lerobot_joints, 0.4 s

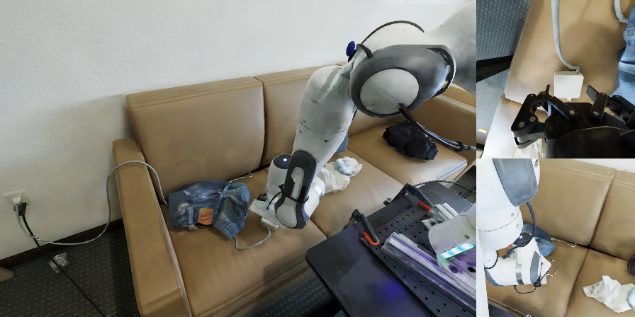R joints 38 70 -5 -115 12 184 82, 412 208 58, 5 -7 -100, 87 50 0, 89. Camera 43 607 835, 64 -38 -67, -46 -89 6
{"j1.pos": 38.0, "j2.pos": 69.8, "j3.pos": -5.2, "j4.pos": -115.1, "j5.pos": 12.1, "j6.pos": 184.5, "j7.pos": 82.4, "grip.pos": 100}

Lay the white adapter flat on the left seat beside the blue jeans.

{"j1.pos": 40.7, "j2.pos": 51.5, "j3.pos": -7.8, "j4.pos": -128.6, "j5.pos": 12.9, "j6.pos": 179.0, "j7.pos": 81.2, "grip.pos": 100}
